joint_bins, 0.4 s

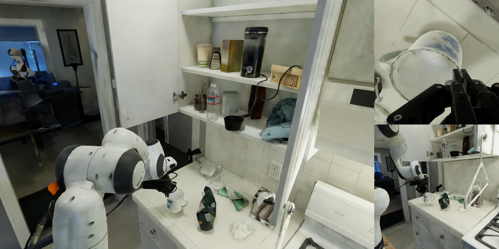R joints 26 11 1 -125 -15 145 12, 537 262 114, 21 -4 -98, -46 88 -13, 7. Camera -82 -394 895, 70 59 -39, 64 -77 0

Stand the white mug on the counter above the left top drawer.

131 134 128 128 125 133 129 1
